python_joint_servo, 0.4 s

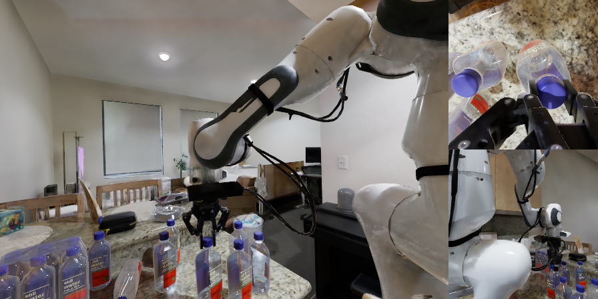R joints 39 -16 -27 -145 -9 129 46, 420 88 192, -3 0 -100, 45 89 -1, 31. Camera 26 404 455, 71 -71 0, -71 -71 -3
arm.servo_j([0.678, -0.277, -0.473, -2.528, -0.149, 2.259, 0.810])
arm.gripper.move(0.031)

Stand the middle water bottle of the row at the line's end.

arm.servo_j([0.657, -0.388, -0.438, -2.632, -0.212, 2.277, 0.910])
arm.gripper.move(0.000)
